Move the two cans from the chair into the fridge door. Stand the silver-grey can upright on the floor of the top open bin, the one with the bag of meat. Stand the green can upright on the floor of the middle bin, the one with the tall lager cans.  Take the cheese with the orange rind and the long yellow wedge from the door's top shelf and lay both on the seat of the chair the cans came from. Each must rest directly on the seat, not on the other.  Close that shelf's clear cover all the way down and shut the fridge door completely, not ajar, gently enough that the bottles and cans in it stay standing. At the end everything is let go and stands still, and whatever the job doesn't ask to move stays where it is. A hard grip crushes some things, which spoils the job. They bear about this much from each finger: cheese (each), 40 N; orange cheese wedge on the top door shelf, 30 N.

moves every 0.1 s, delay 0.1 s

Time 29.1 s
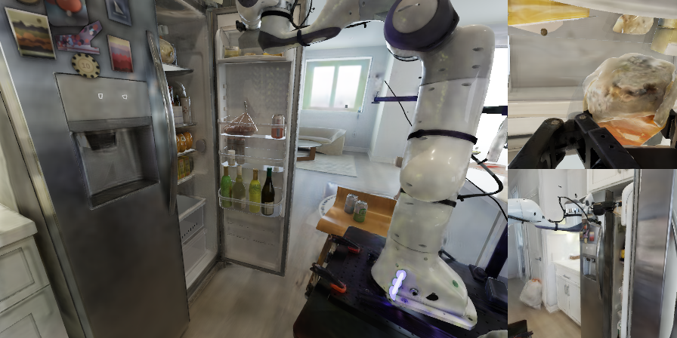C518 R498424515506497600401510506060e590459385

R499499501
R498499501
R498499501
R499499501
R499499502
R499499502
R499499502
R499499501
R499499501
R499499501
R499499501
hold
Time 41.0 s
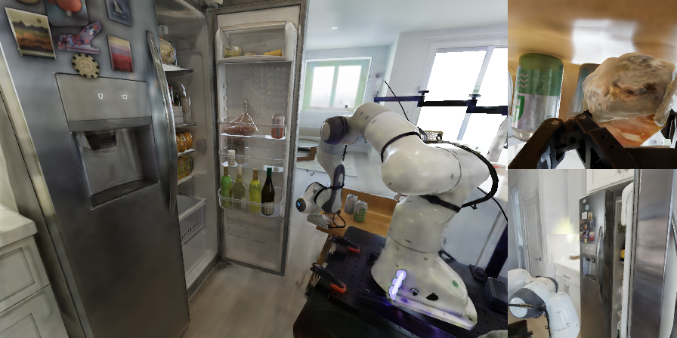C518 R630653533576536555439510578060e591522446

R507503496
R506503495
R505503495
R505503495
R505503495
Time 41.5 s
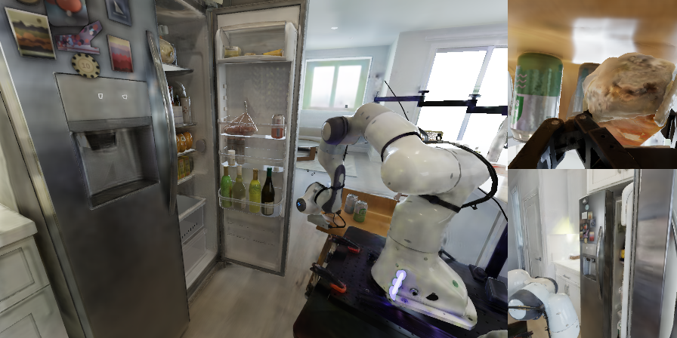C518 R630653533576536555439510579060e592523446

R505503495
R505503495
R504503495
R504503495
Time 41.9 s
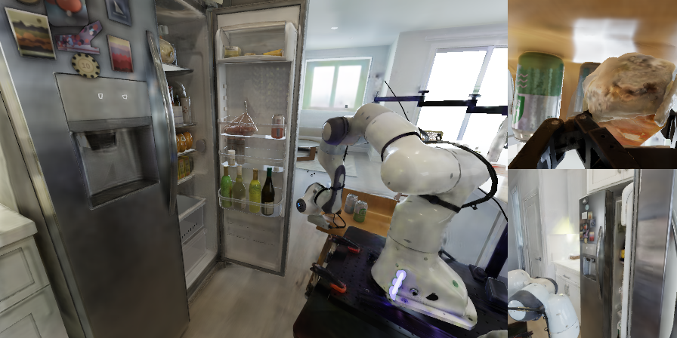C518 R631653533576535555439509579060e592523446

R503503496
R503503496
R502503496
R502503496
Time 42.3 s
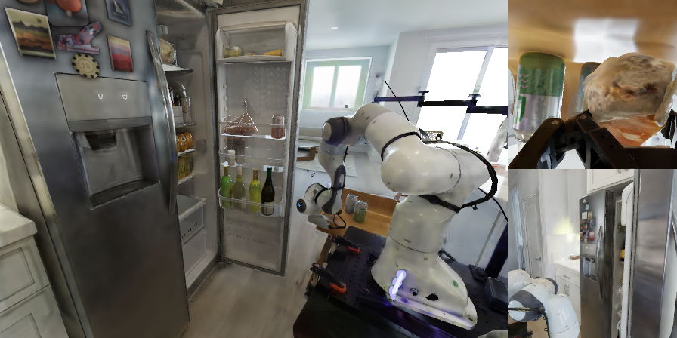C518 R631653533576535554439509579060e593523446

R502503496
R502503496499500500522
R501503496499500500522
R501503496499500500520
R499498500500500500510
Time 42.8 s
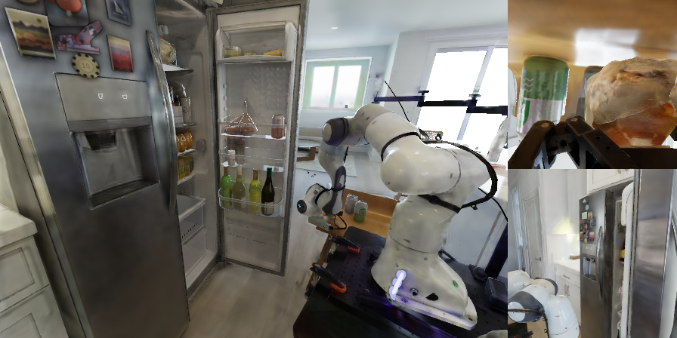C518 R633655531577535553440510579080e593524446

R496493504
R496491505
R497492504
R498493502
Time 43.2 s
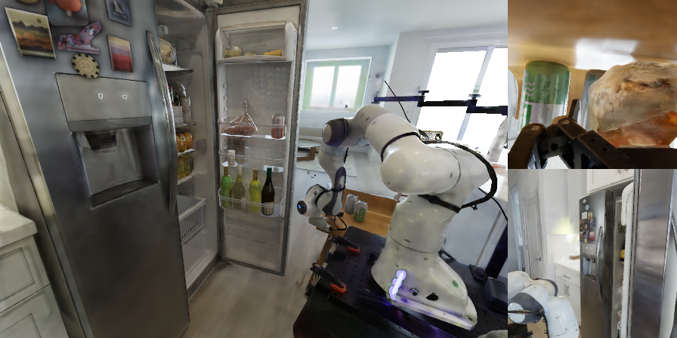C518 R632655532577535554440510579082e593524446

R499494501
R499496499
R499497498
R500499497
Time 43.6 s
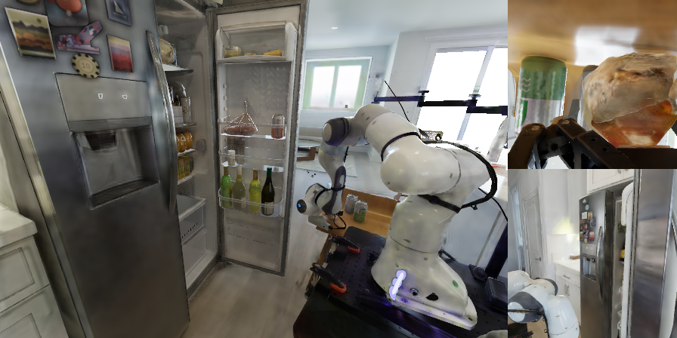C518 R632654533577535554440509579082e593524446

R500499497
R501499497
R501499498
R501499499
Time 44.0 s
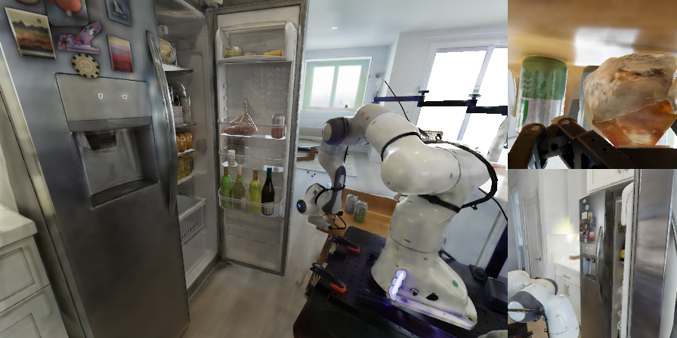C518 R632654532576535554440510579082e593523446

hold
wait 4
R496494497
R491489494
R484480488
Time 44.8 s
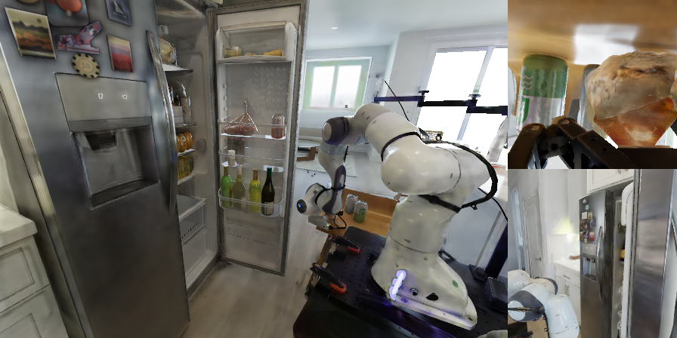C518 R631653532576535554439510579082e592522446

R478472483
R479458482
R482447482e503449485
R501450481498500504506e517443483
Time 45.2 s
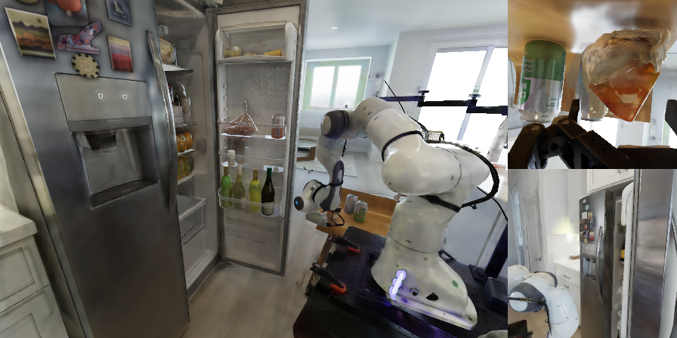C518 R624644529576534556438510578082e591513443

R519458479496498507506
R537476477494495510505
R545492478492492513500
R548503478492491515500
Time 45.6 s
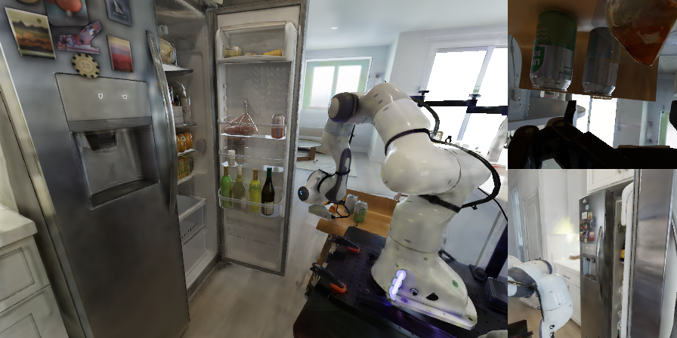C518 R631634524571541557434510575088e597500439

R546507480493492515500e556475489
R539507483494492514500e557480489
R531506487496493513500
R521504491497495511500
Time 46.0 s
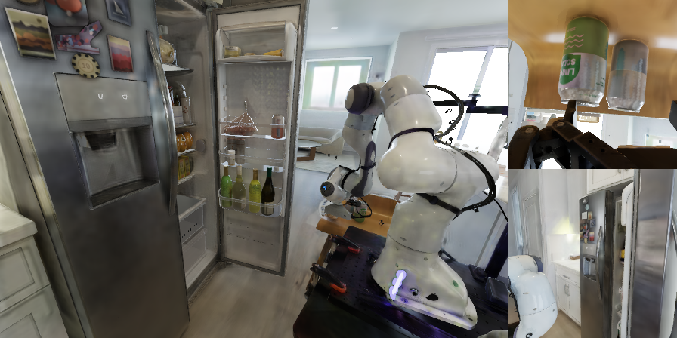C518 R646637518561553559427509568088e610494437

R514502495498496510500
R508501498499496509500e538494490
R506501500500496508500e540496490
R508502500500497507500
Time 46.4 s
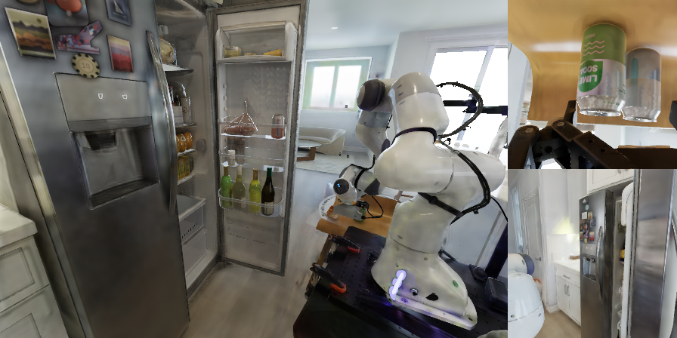C518 R651638516555559559424505565088e619492435

R511501500499498506500
R508500502499498505500e532499490
R505499503499497505500e533500489
R506498503500497505500
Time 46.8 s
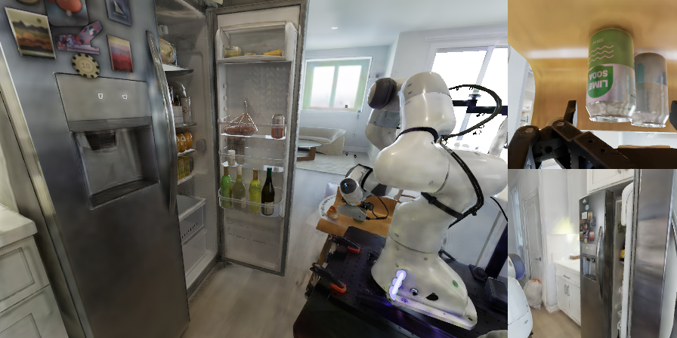C518 R654639515552562559423504564088e627491433

R509498502500497504500
R506498503500498503500
R501498505e518501493
R498497506e515501495
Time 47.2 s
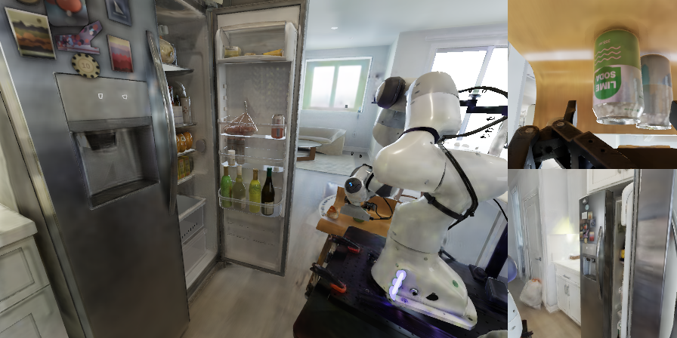C518 R656639514550563559422503563088e633491431

R498497506
R502498506
R502498506
R502498506
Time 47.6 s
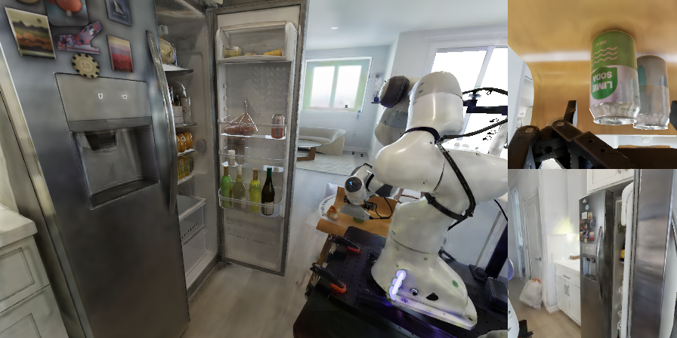C518 R655639514549564560421502562088e635491430

R501499505
R501499504
R500500504
R500501503
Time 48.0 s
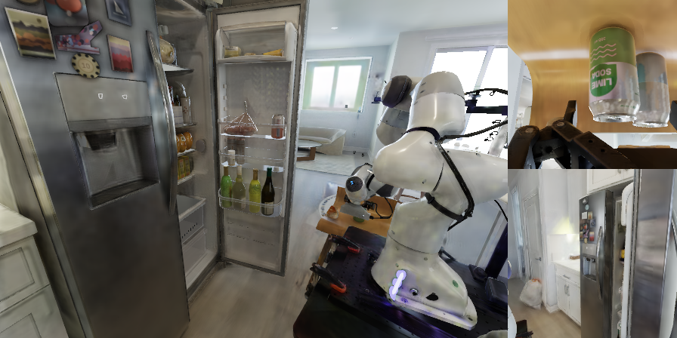C518 R656638515548563560421501562088e636491430

R500501501
R500502500
R500502500
R500502500
R500502500
R500502500
R500502500
R500502500
R500502500
R500502500
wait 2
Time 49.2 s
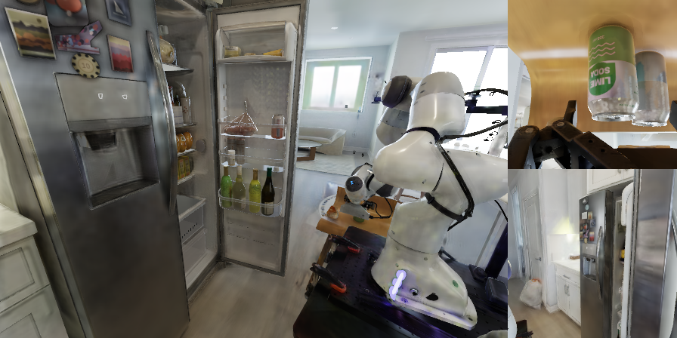C518 R656638515548563560421501562088e636492430

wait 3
R505505505
R510509510
R516517517e523523505
R519522520e529530505
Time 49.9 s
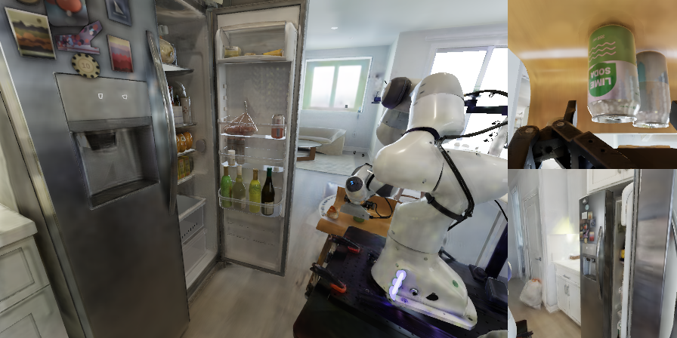C518 R658639517549563560421501562088e638494430

R519524521
R514519515
R509516515
R504513515e520521500
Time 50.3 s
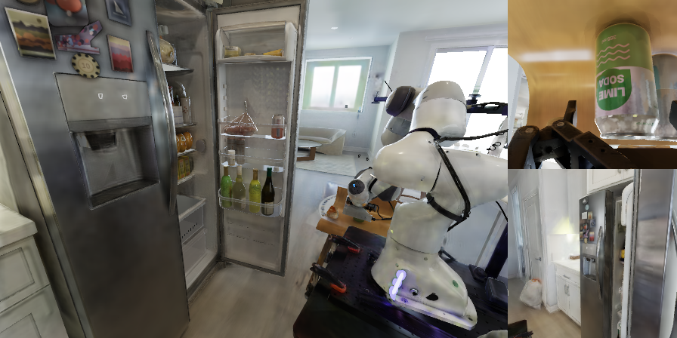C518 R664645521549564560422502562088e644501432

R503511515e521519498
R504510512
R507509509
R505507508
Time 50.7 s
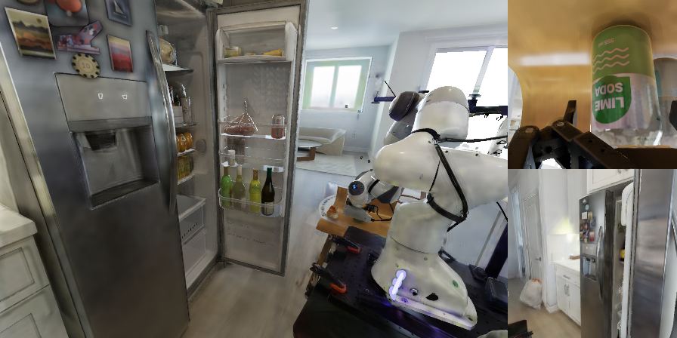C518 R665648524548564560421502562088e647505432

R502506509
R501505509e513512497
R501505509e514512497
R501504506
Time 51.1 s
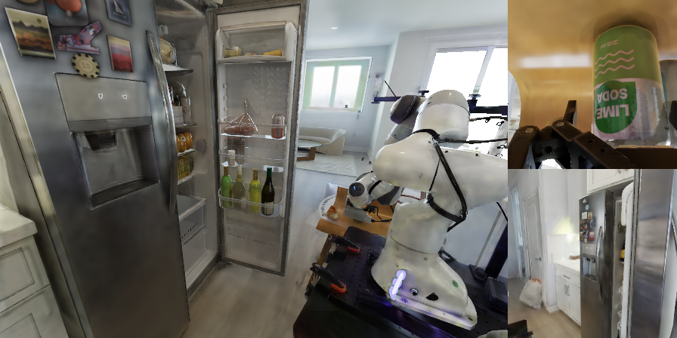C518 R666650527548564560421502561088e649508432

R502503503
R500501503
R498499503
R498498503501500500460
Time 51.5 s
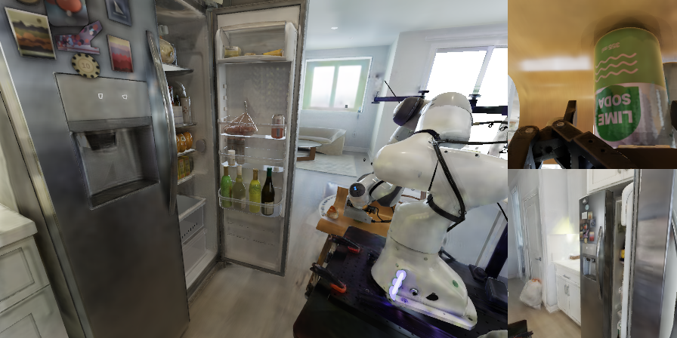C518 R667651527548564560421502562088e651510431

R498498502501500500460
R499498501501501500460
R501499500501501499460
R501500500500501499460
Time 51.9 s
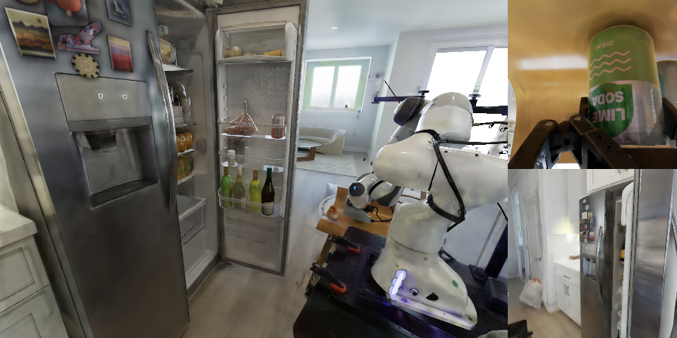C518 R666651528547564560421501561067e652510431

R501500499500501499460
R501500499501501499460e504502498
Re504502498
hold
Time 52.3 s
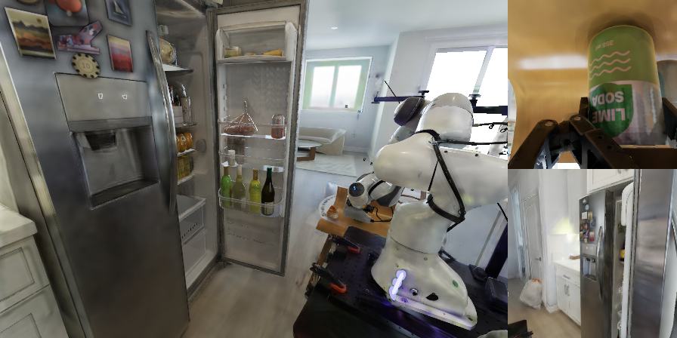C518 R666651528548564560421501562067e652510431

hold
hold
hold
hold
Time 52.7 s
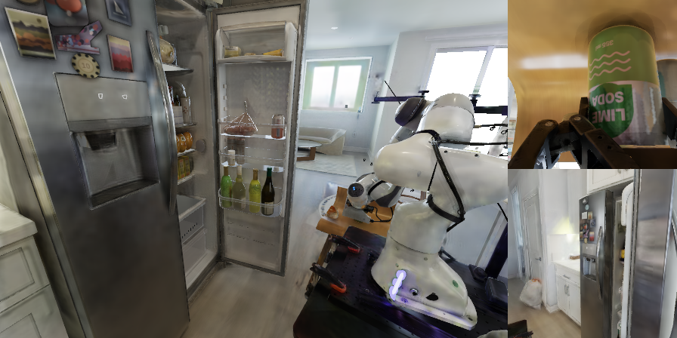C518 R666650528549563560422501562067e653510431

R501491499
R501481499
R499461497
R498440496
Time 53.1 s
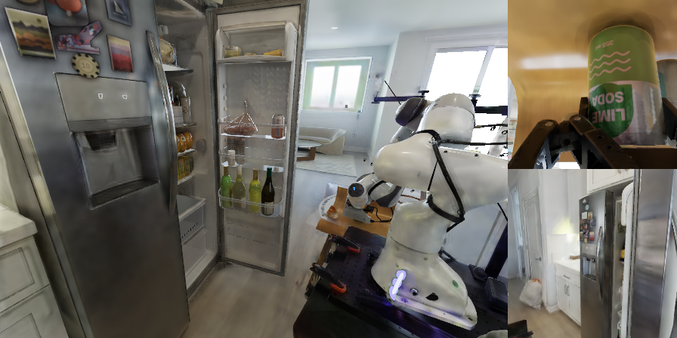C518 R666650527549563560422501562067e653508430

R494419494
R494429494
R491423490
R484426483
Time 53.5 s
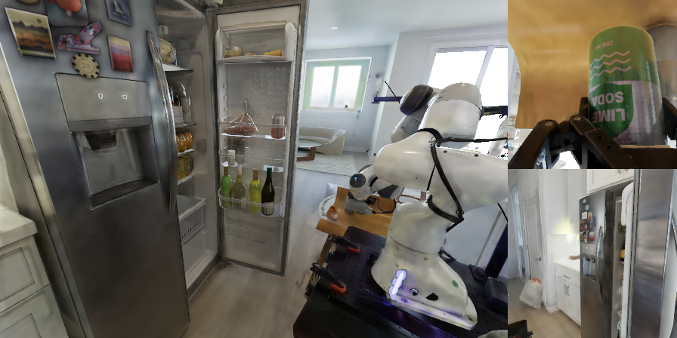C518 R666634528549562561421501562067e650497425

R476425478500501499490
R468433475501501498490
R462443472502502497490
R462452471503502497490
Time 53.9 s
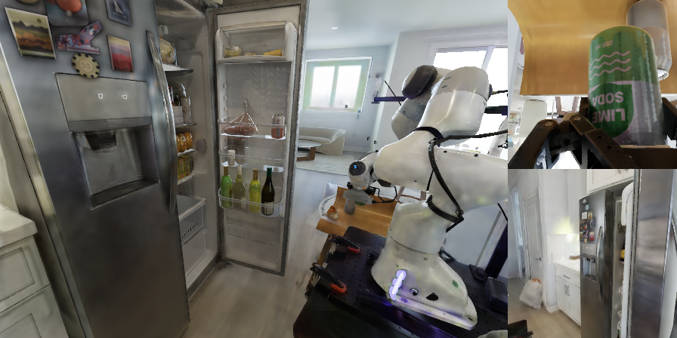C518 R658619523549562561421501561067e644485419

R462459472504504496490
R461463473505504495490
R460464474506505495490
R468467479506504496490
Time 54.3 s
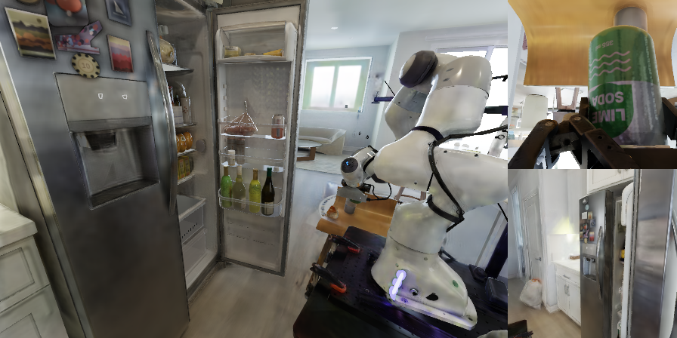C518 R646613515552559562422503562067e637477416

R469467480507504496490
R469466479507504496490
R465466478507505495490
R470468482507504496490
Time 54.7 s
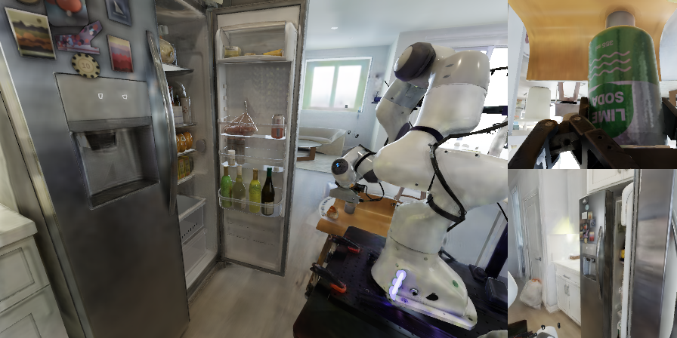C518 R636610509555556563423503564067e630473414

R468467482507504496490
R467467481507504496490
R464466478507504495490
R469469482507504496490
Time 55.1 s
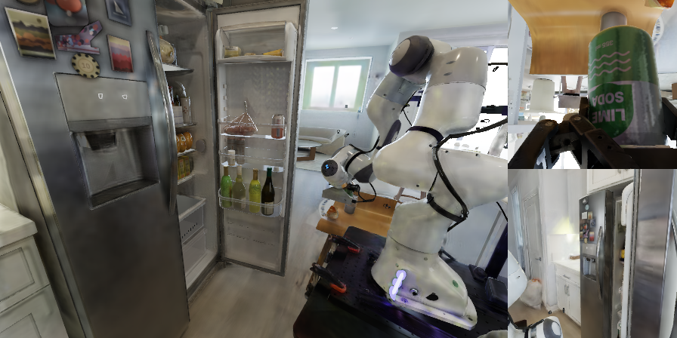C518 R626606503558552563424504565067e624470413

R468468482507503496490e473485483
R468468481508504496490e474486483
R465468479508504496490
R471472483507504497490
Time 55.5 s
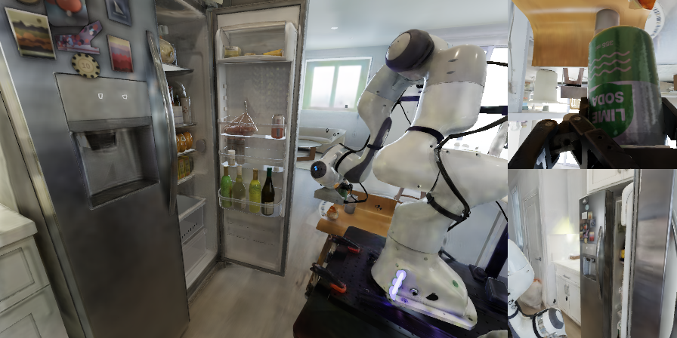C518 R615602498561547564426504567067e619469411

R469472483507503497490
R467471482507504496490
R463470480508504496490
R468472483507503496490
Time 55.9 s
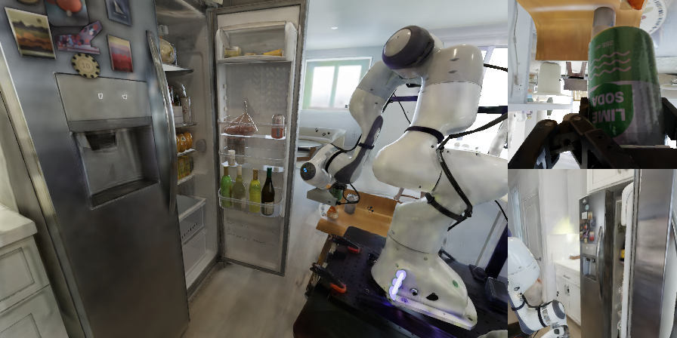C518 R606598492563543564427505569067e614468411

R466473483507503497490
R466474482507503497490
R463474480507504496490
R468477483507503497490
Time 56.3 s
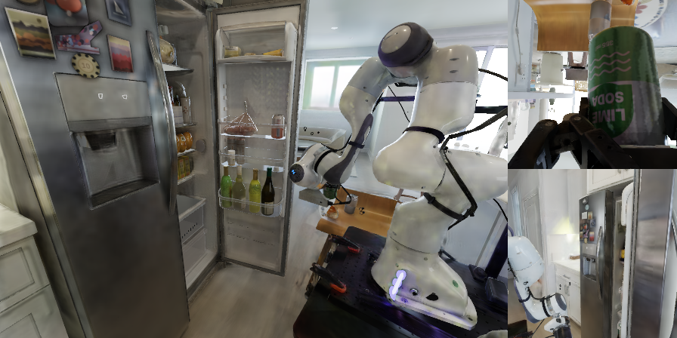C518 R596593486566537566428505569067e608468411

R464479483506504498490
R462480483506504498490
R458480482506505498490
R464484486505504499490
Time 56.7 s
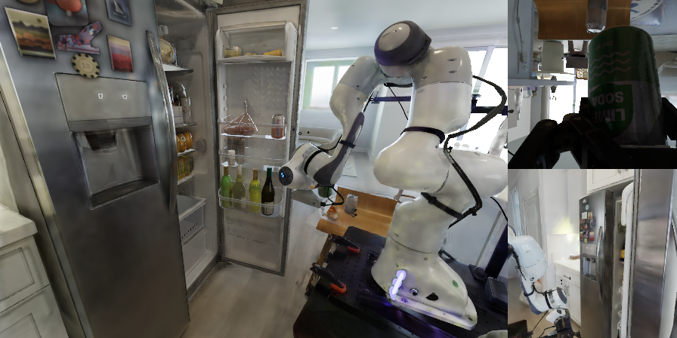C518 R586589480567531567429504570067e603468412

R462484488505504498490
R461482488505504498490
R456480487506504498490e471510507
R451479488506503498490
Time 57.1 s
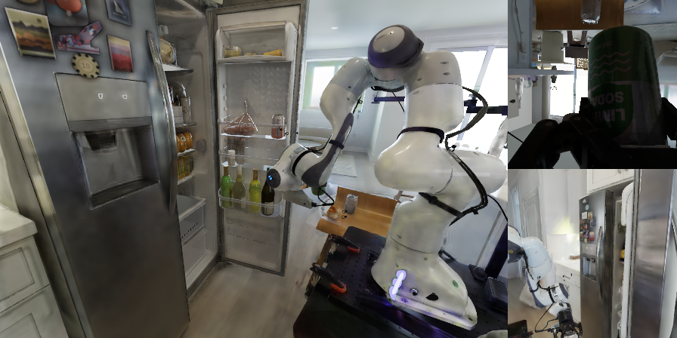C518 R576585477568526568429503570067e597471414

R449478490506502497490
R452478492506502497490
R454479496506502497490
R454479499506501496490
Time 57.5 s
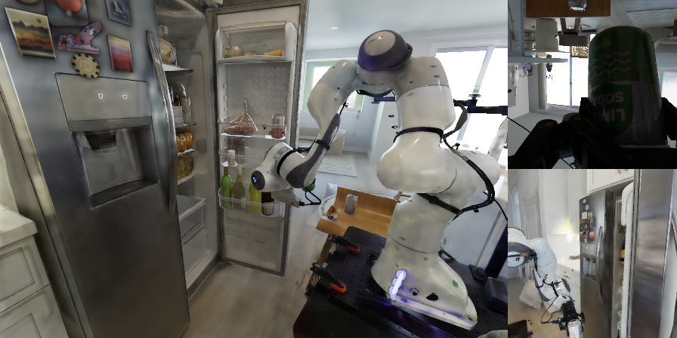C518 R561579474567519572427501568067e590475416

R456479501506501496490e467511498
R455478506506499496490e468509495
R454475510506498495490
R453473512506497495490
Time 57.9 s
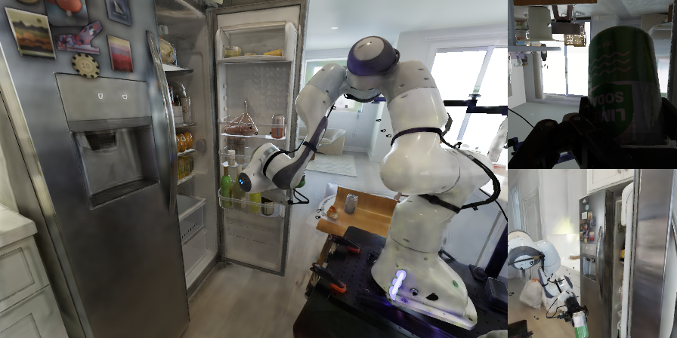C518 R550574475566513574425499566067e582478417

R453472517507495495490
R453472520507494495490
R453472522507494495490
R465478516505496496490
